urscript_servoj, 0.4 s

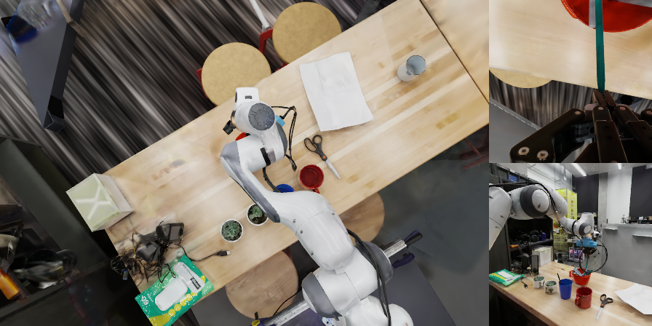R joints -3 33 -2 -84 10 133 -22, 780 -38 167, 27 8 -96, -21 98 2, 4. Camera 544 82 1439, 7 -5 -100, -55 -83 0
servoj([-0.0470, 0.5749, -0.0328, -1.4615, 0.1693, 2.3265, -0.3903])
rq_move(243)

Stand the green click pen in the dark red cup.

servoj([-0.0341, 0.7479, -0.0476, -0.9976, 0.1252, 2.0145, -0.3206])
rq_move(255)
